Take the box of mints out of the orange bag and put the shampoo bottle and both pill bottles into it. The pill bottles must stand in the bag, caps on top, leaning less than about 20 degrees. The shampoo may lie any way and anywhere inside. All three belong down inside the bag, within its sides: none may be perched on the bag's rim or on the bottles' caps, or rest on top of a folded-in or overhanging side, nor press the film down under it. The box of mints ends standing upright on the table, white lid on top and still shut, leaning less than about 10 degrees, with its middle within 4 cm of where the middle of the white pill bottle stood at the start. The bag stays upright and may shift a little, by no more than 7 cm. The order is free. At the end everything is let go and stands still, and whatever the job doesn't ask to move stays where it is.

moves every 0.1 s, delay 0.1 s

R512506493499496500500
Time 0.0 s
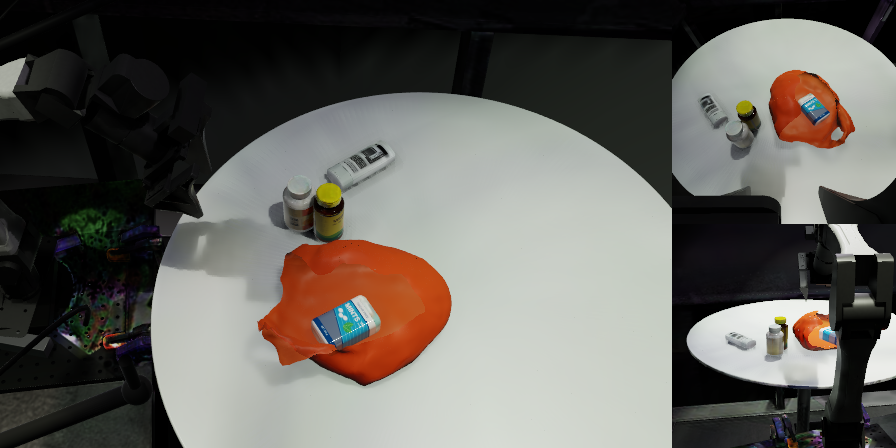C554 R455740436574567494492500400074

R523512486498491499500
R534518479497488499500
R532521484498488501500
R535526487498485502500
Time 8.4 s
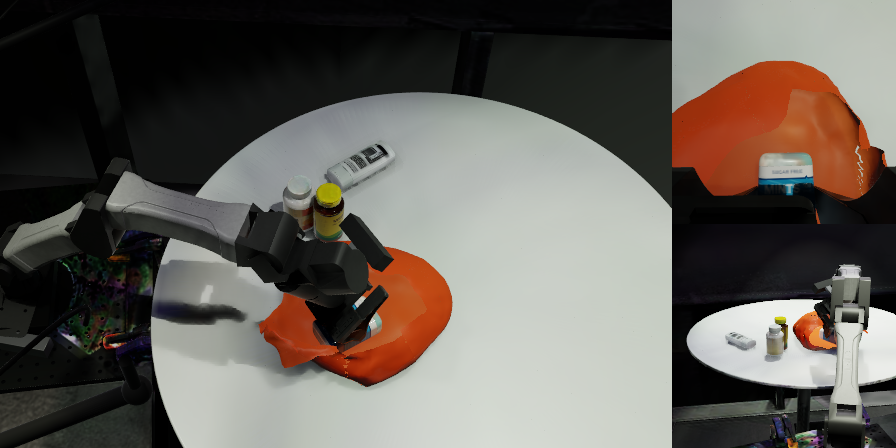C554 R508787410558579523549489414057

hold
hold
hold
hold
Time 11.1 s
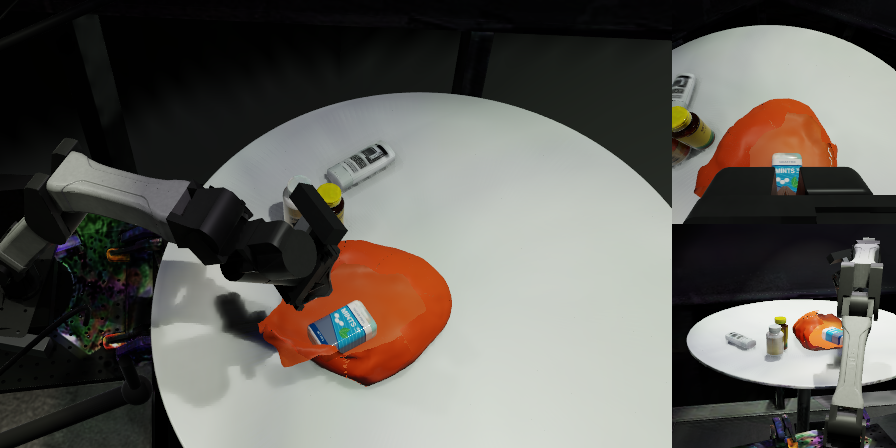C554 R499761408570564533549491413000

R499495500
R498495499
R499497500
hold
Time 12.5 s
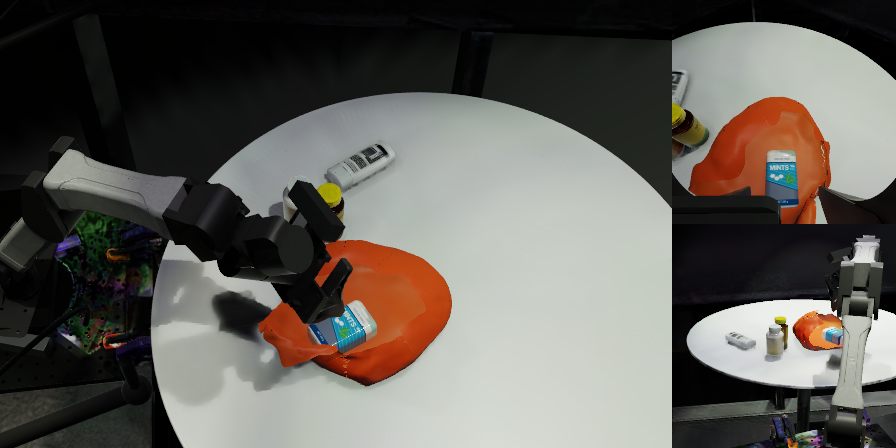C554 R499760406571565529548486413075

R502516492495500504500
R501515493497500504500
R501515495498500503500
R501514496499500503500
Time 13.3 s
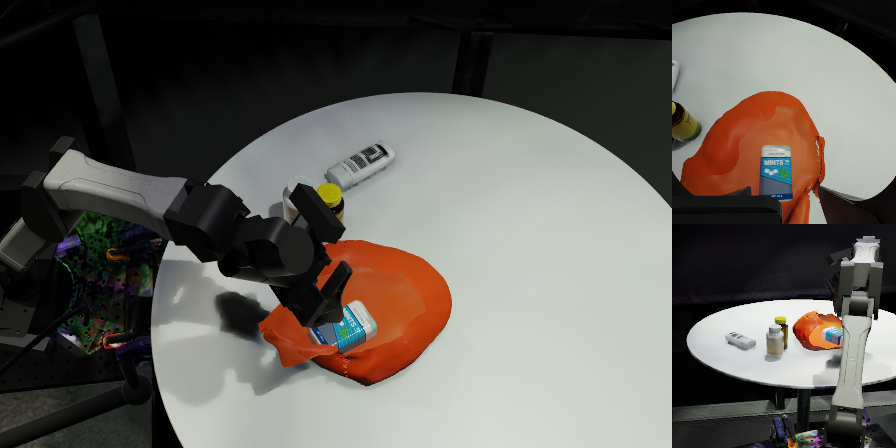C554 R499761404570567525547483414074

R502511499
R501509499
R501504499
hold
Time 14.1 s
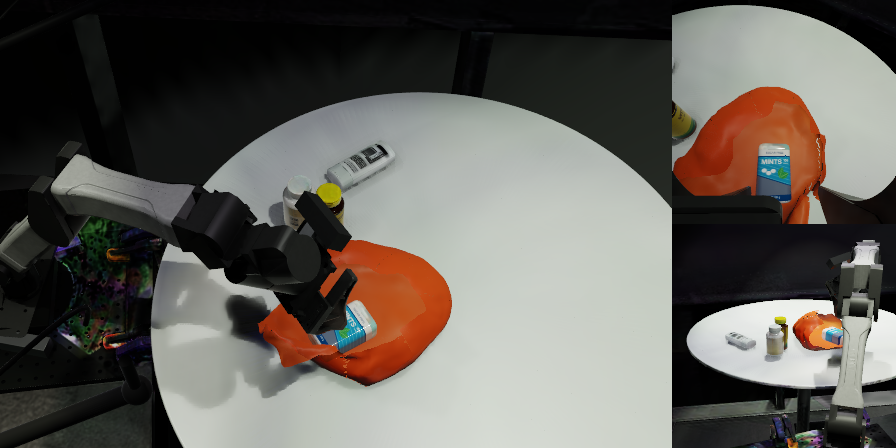C554 R500764403569568525548484414074

R498499501
R498498501
R499498501
R499498501
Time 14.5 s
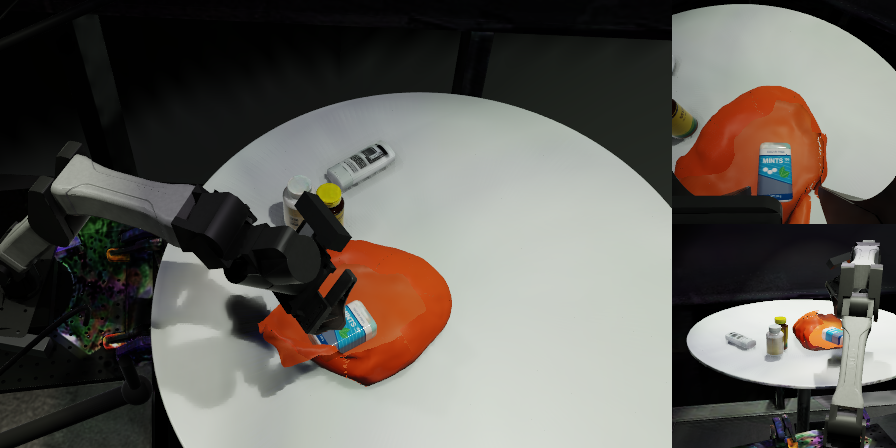C554 R499764403568569525548484414074

R500498501
R500498500
R504512503498500502500
R509526506496500505500
R509528506496500506500
R513538508496500508500
R515545506496501509500
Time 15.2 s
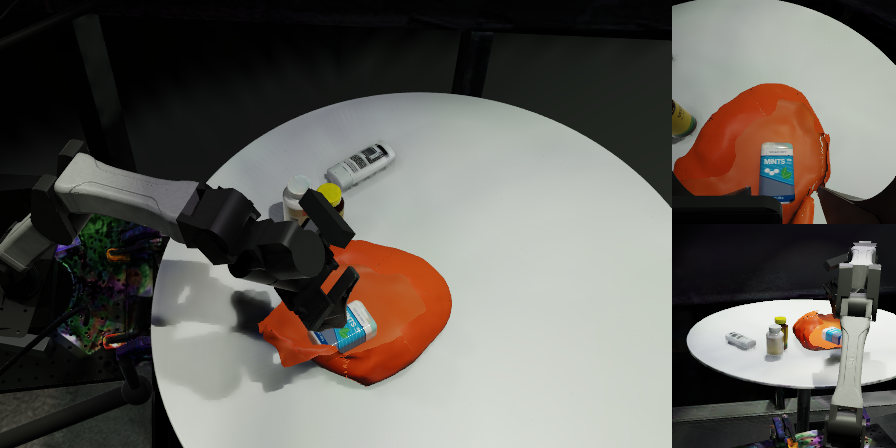C554 R500766405566571524549483414074

R515545503495502509500
R512532501496502505500
R512522500496502503500
R512516499497502501500
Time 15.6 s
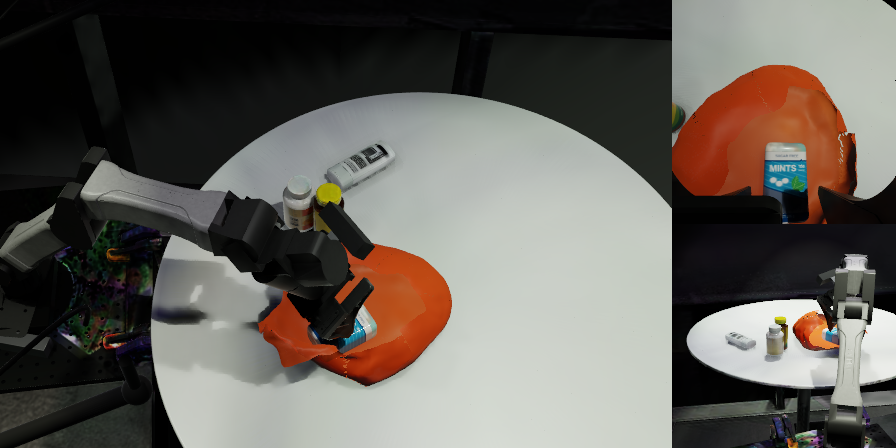C554 R502778407559578522550485415074

R513519500497502502500
R513520501497501502500
R513518502
R511516502498501501500
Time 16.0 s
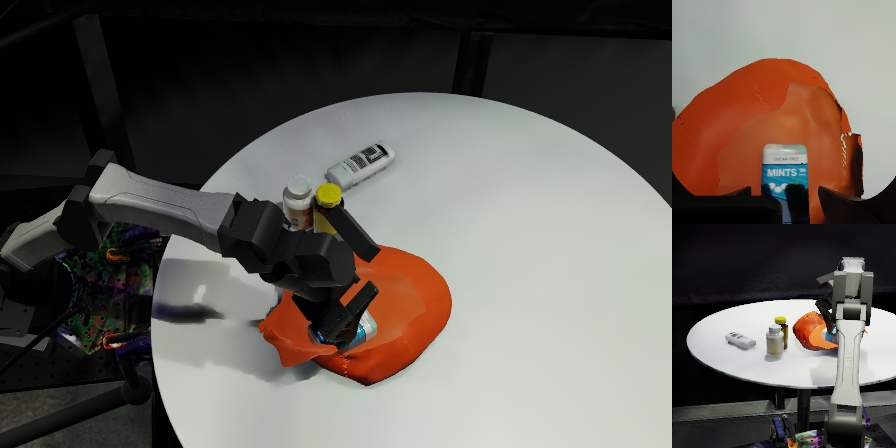C554 R503781407557580519550485415074

R511515501
R512516501498501501500
R512516501
R511513501
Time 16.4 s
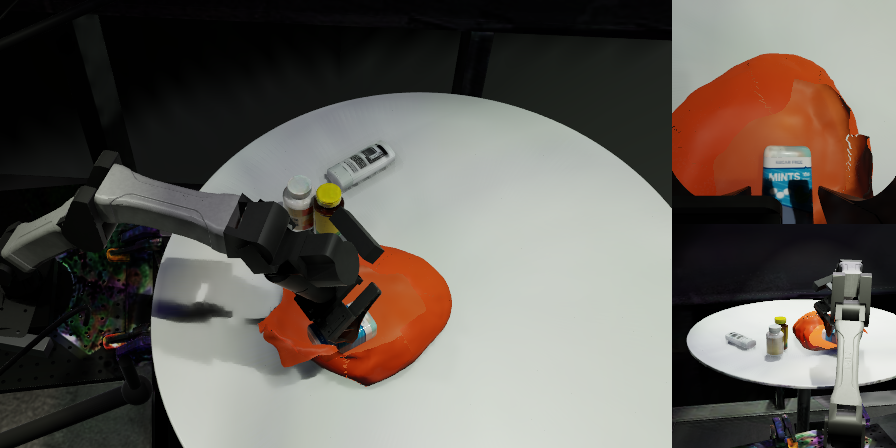C554 R504783408556581518551484415074

R508510501
R508507500
R508507500
R508507500
R508507501
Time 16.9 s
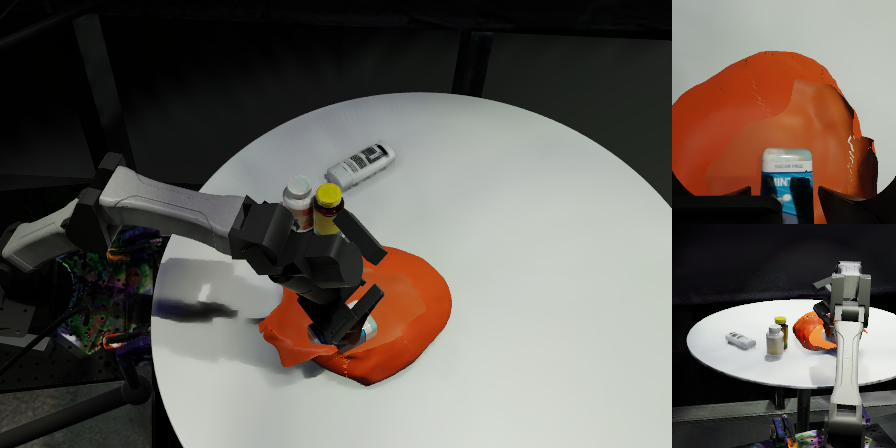C554 R505785408555582517551484415074

R507504501
R506500500
R504497499
R502497499
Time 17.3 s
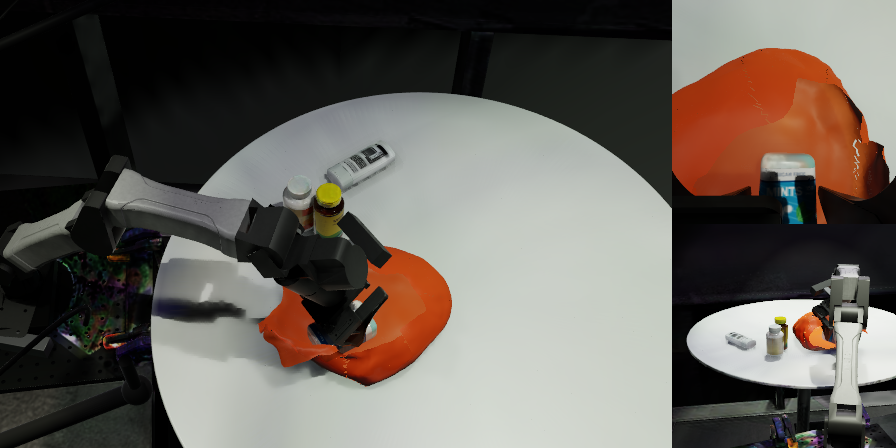C554 R506787408555582517551483415074

hold
hold
R497501500
R497501500
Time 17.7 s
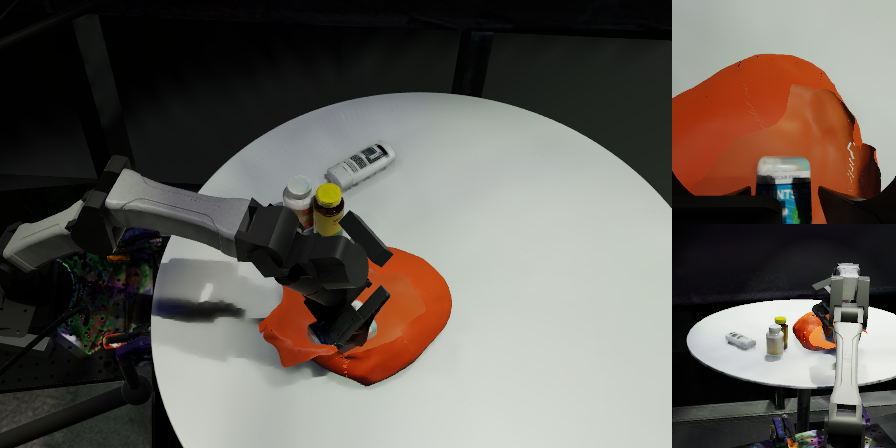C554 R507786408556581517550483415074

R497501500
R497501500
R497501500
R497501500
R498500500
R498499500
R499498500
R499498500
R499498500
R499498500
R499498500500500500460
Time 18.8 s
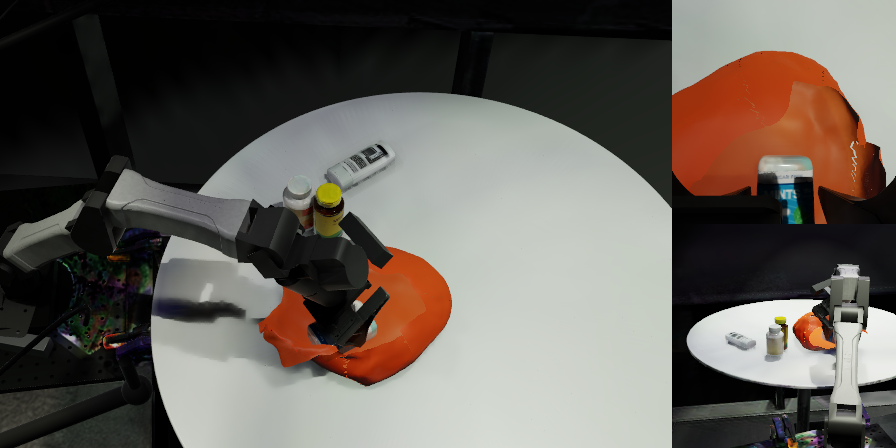C554 R507787408556581517550483415074

R499498500500500500460
R499498500500500500460
R499497500500500500460
R499498500500500500460
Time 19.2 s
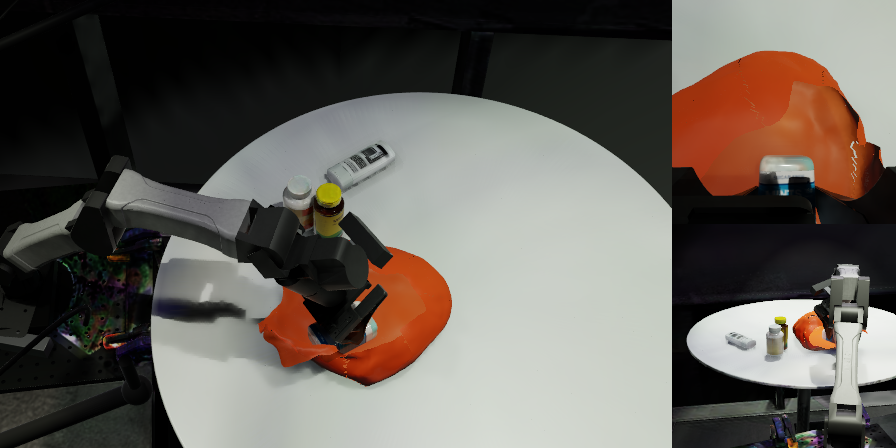C554 R507787408556581517550483415058

R499498500500500500460
R500498501
R500498501
R500498500
R500498500
R500498500
R500498500
R500498500
R500498500
R500498500
R500498500
R500498500
R500498500
R500498499
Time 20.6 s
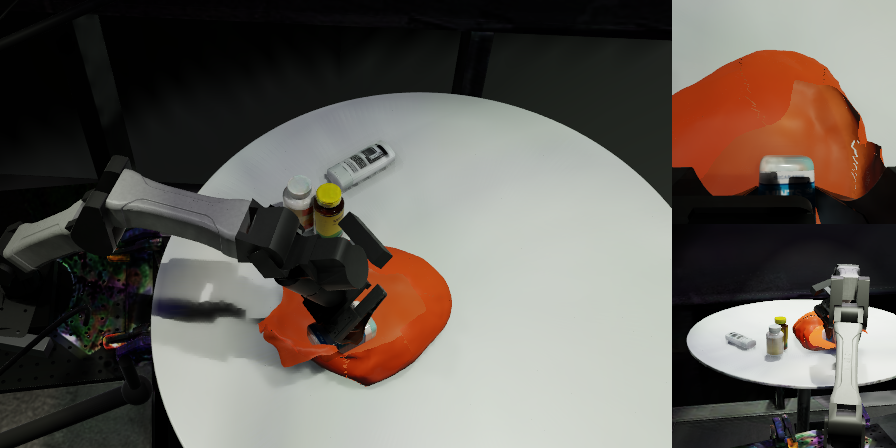C554 R506787408555582517550484415058

R500474501504499494490
R499450503507498488490
R493428505509497484490
R487411502510496480490
R490425502508497483490
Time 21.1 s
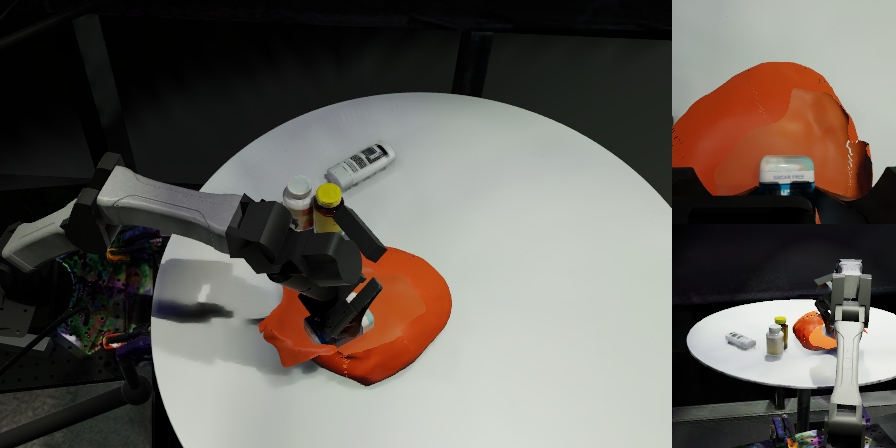C554 R505779409559578521550486415058

R479434499505497488490
R467447498504496493490
R470468501504496498490
R480479501503496498490
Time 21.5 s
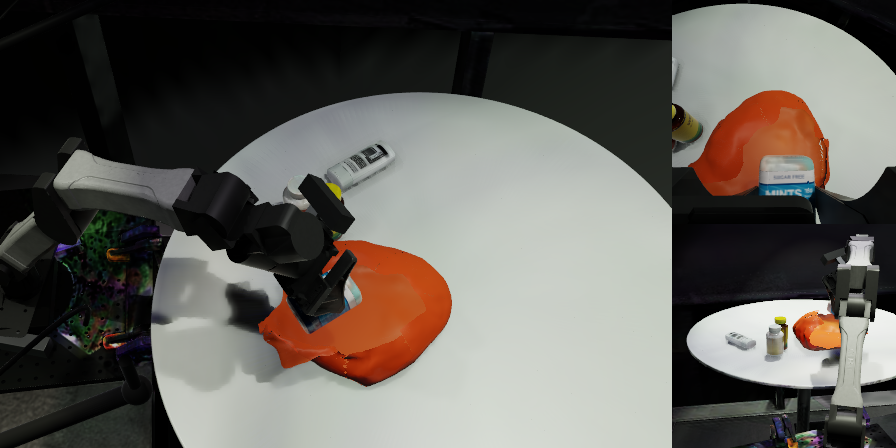C554 R498759406567570523547483413058

R492489503501496498490
R499495506501495498490
R502495506500495497490
R503494505500495496490
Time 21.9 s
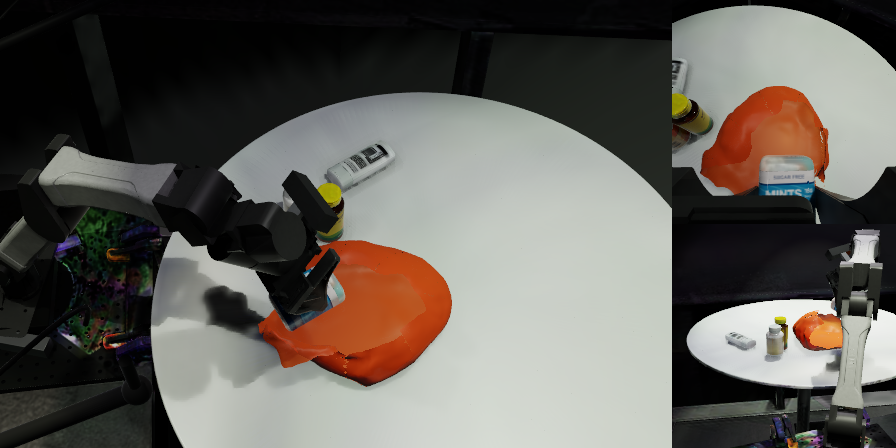C554 R494757406566571524547486413058

R504494503500496496490
R503495502500497497490
R503495501499498497490
R503496500
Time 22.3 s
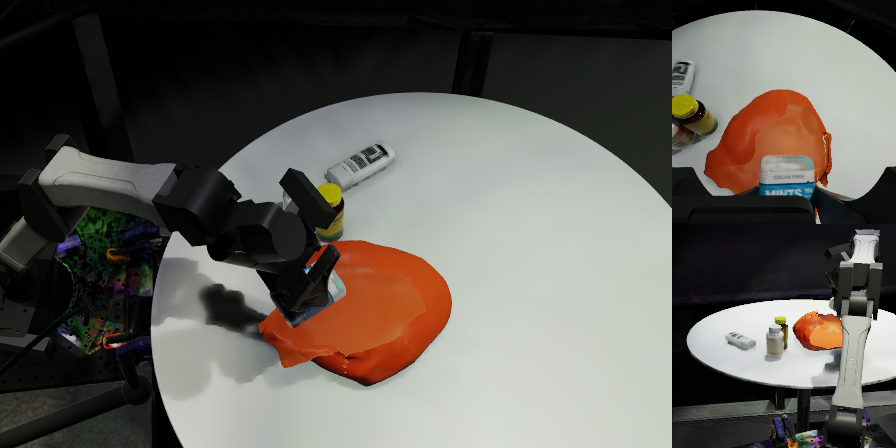C554 R494756407567570527550486414058

R502496499
R502497498
R502496499
R502497499
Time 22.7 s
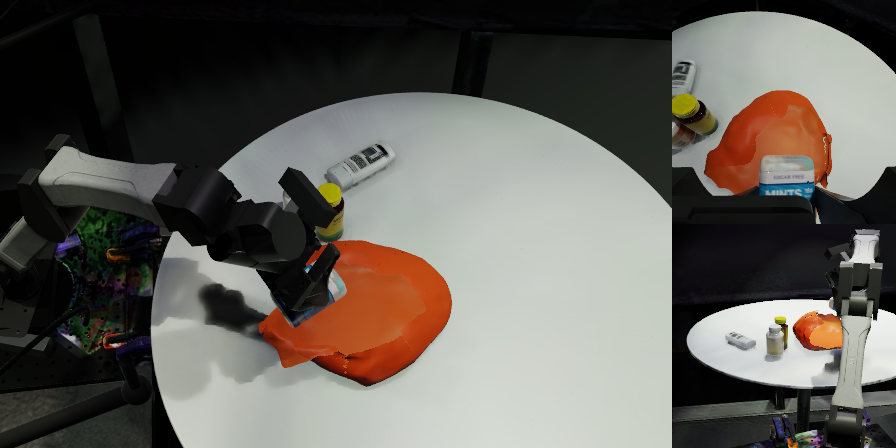C554 R494756407567569527550485415057

R501497499
R501499499
hold
R500504500
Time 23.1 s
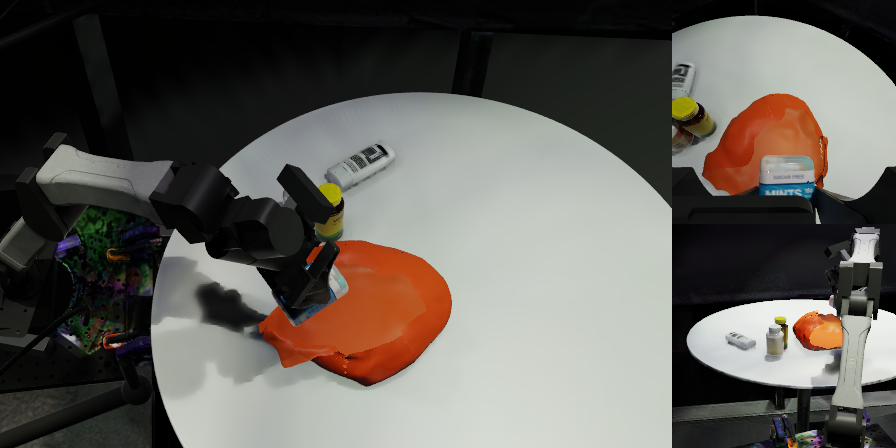C554 R495754407569568527550483415057

R499505499
R499505499
R490505512500501504490
R482505525499500505490
R476503533498501506490
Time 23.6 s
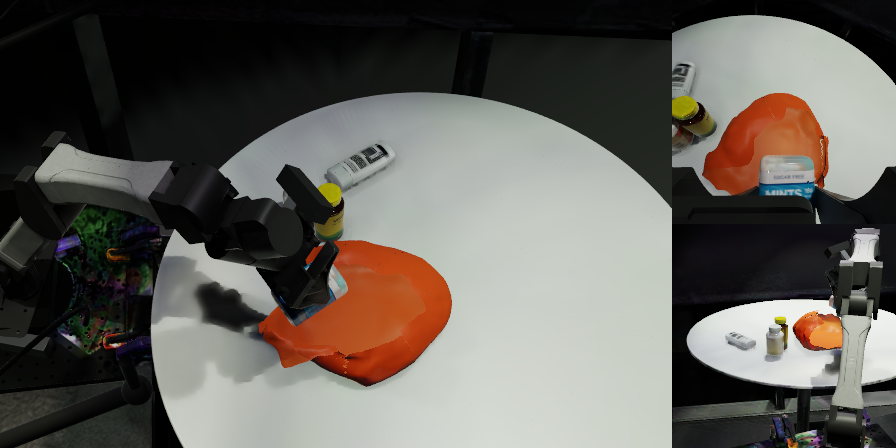C554 R493756408567569527550484415057

R477496538496501504490
R479493536495502502490
R479496531496504503490
R479500529496505504490
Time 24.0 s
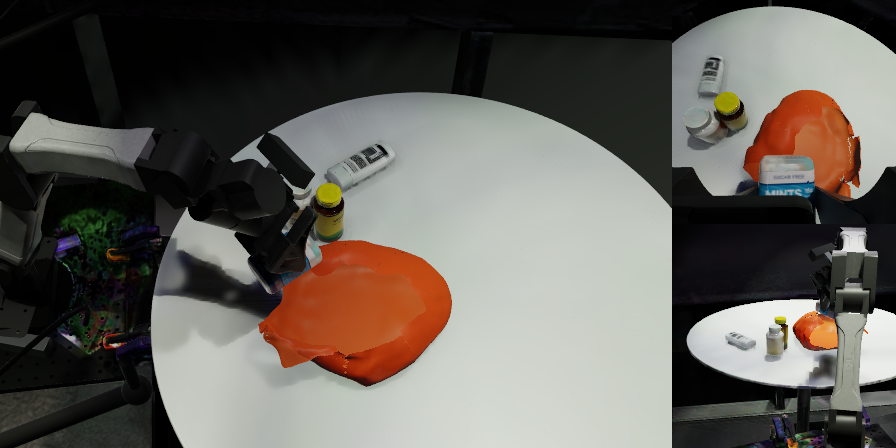C554 R484755422563573528555485418057

R479503528496505505490
R478504529496505506490
R478508530497505506490
R477511530497506506490
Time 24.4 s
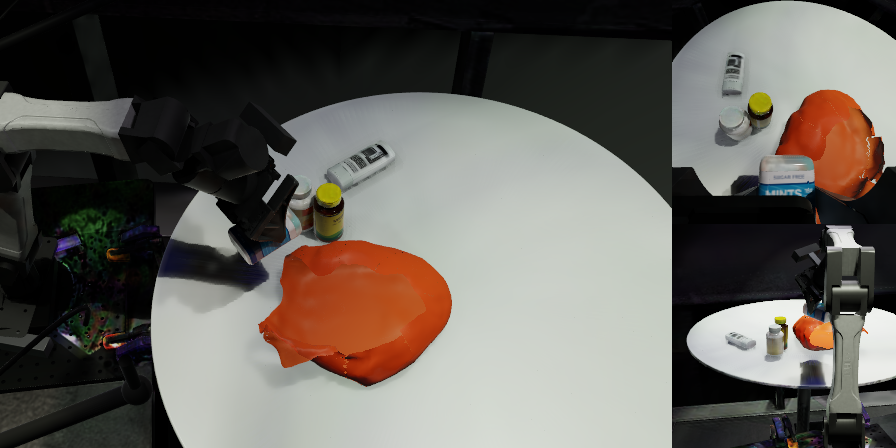C554 R477755434560576526556484419057

R477514528497506506490
R481523523497506505490
R486530518497506504490
R489536514497506504490
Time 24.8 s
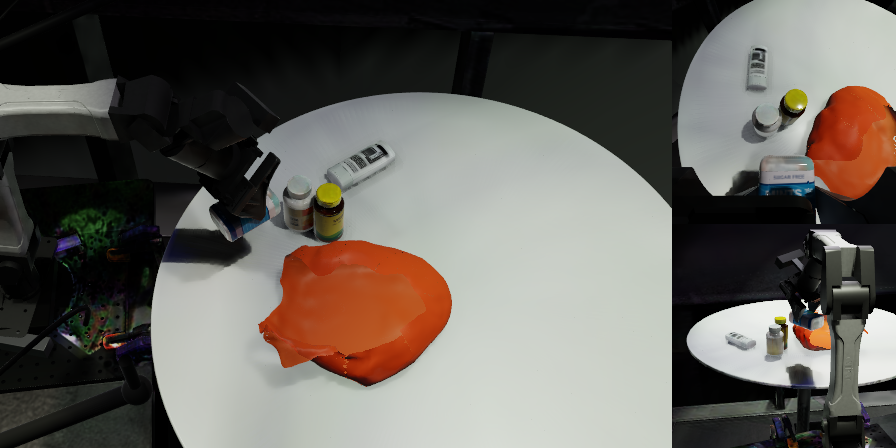C554 R468761446555580525558486420057

R495539510497506502490
R500540507498506500490
R503537504498506499490
R506524501498505498490
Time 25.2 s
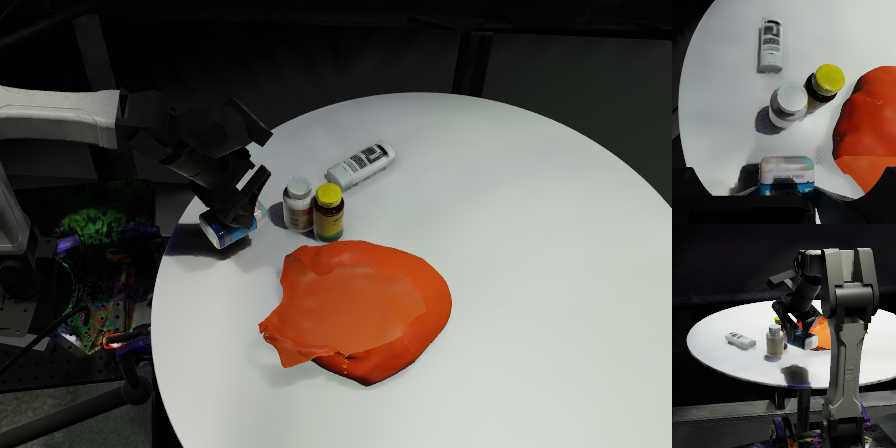C554 R463775450551583523557487419057

R509518500498505497490
R509515499499504497490
R507518499499504498490
R505518499499503499490
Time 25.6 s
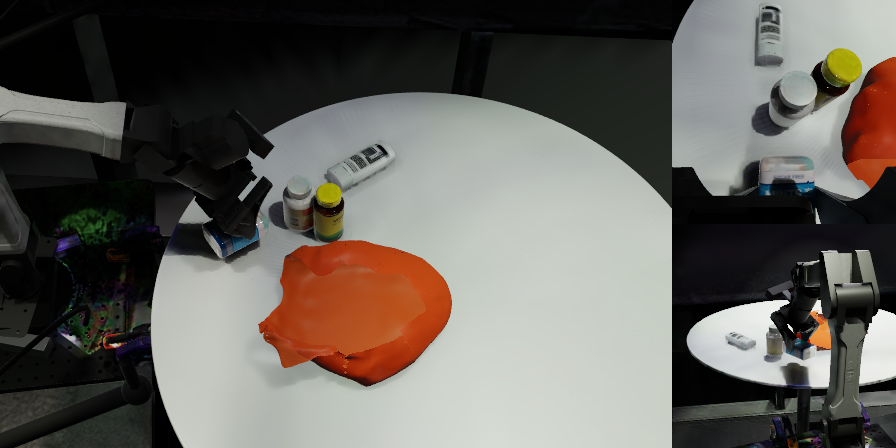C554 R465781450553582522556486419057

R504516499499503499490
R504513499499503499490
R504512499499503500490
R503511499499503500490
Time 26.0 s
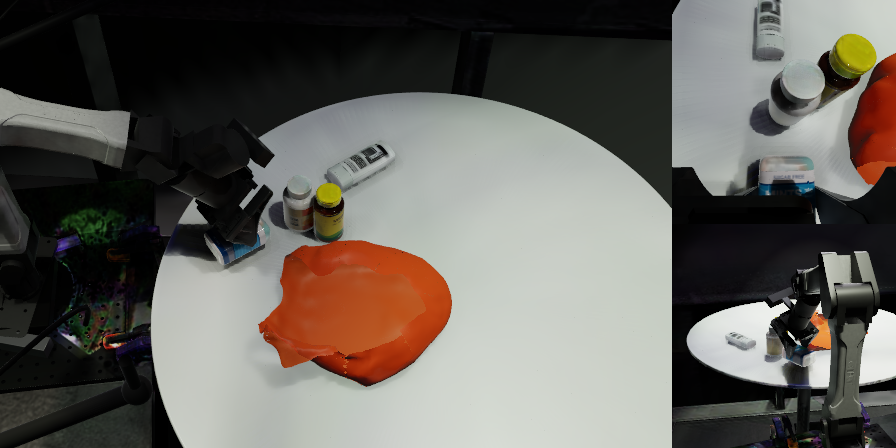C554 R465785450554582522556485418057

R503512499499503500490
R501513499499503501490
R501510499499503502490
R501507499499503501490
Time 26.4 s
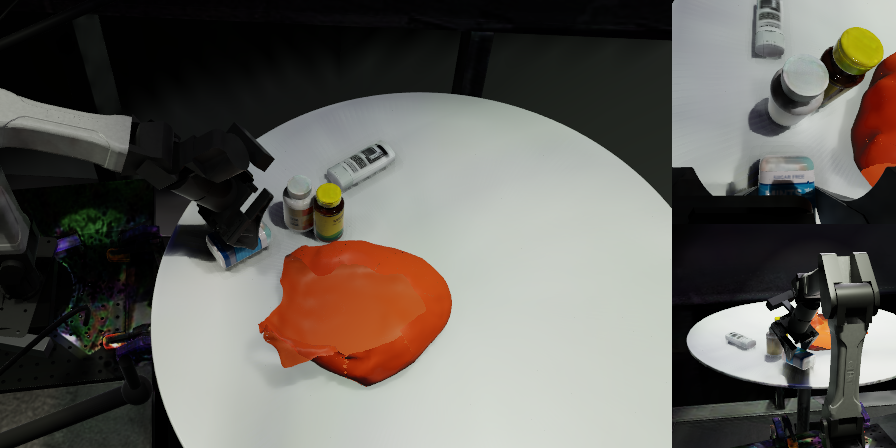C554 R465786450554581522556485418057

R502506499499503501490
R501506499499503502490
R500506499499503502490
R500506499499503502490
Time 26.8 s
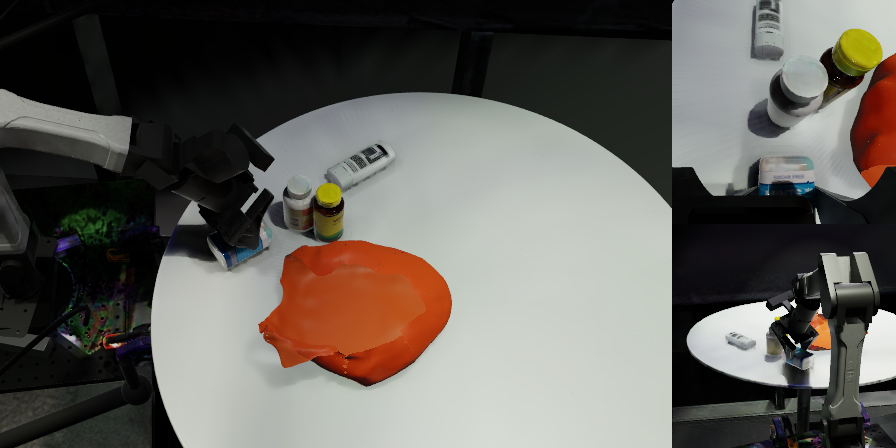C554 R466787450555581522555484418057

R500506499499503502490
R500506498499502502490
R500506499
R500506499
